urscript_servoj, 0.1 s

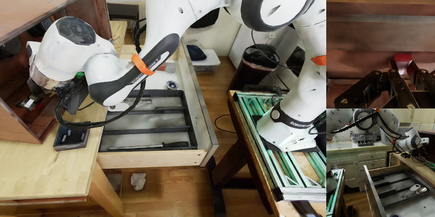R joints -6 53 9 -74 -43 168 40, 895 37 24, 69 -6 -72, 9 100 0, 23. Camera 494 381 414, -3 -67 -74, -100 -2 6
servoj([-0.0981, 0.9226, 0.1508, -1.3002, -0.7462, 2.9245, 0.7000])
rq_move(188)

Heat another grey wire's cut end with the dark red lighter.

servoj([-0.0935, 0.9235, 0.1470, -1.2987, -0.7481, 2.9262, 0.7057])
rq_move(254)
